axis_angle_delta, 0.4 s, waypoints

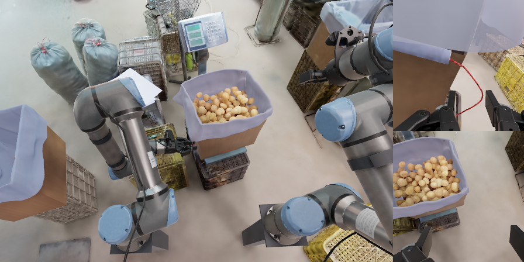R 370 -361 1202, 48 2 -88, 1 -100 -2, 88. L 440 47 639, 17 -93 -33, -91 -27 31, 37. Camera -110 25 1754, 50 0 -87, -4 -100 -3

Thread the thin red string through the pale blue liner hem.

left position: -0.3 -0.3 -1.5; rotation: 0.16 -0.99 0.00 13.0; gripper: 3.6
